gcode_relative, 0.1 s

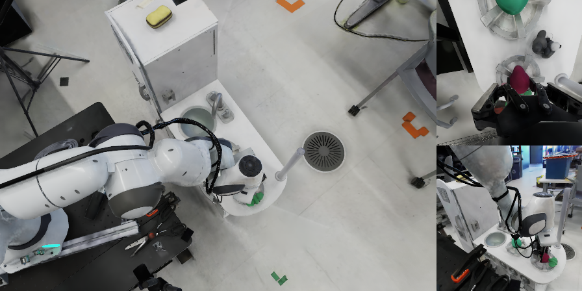R 626 -194 32, 5 -2 -100, 99 -11 5, 50. Camera 386 -348 1366, 17 26 -95, 84 -55 0

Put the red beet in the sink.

G91 G1 X-3.0 Y-0.1 Z8.1 A0.2 B0.1 C-0.1 S10.0
